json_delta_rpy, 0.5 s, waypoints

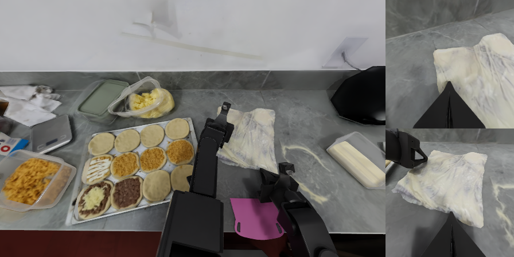R 498 -47 18, 84 9 -54, 10 -100 -1, 0. L 697 71 19, 73 -34 -59, -42 -91 -1, 0. Camera 368 185 493, 54 1 -84, 0 -100 -1

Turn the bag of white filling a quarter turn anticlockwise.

{"right": {"position": {"x": 2.9, "y": -17.4, "z": -7.8}, "rotation": {"roll": -0.6, "pitch": 1.3, "yaw": -0.6}}, "left": {"position": {"x": -13.9, "y": 0.4, "z": -10.2}, "rotation": {"roll": 0.6, "pitch": 1.7, "yaw": 0.0}}}
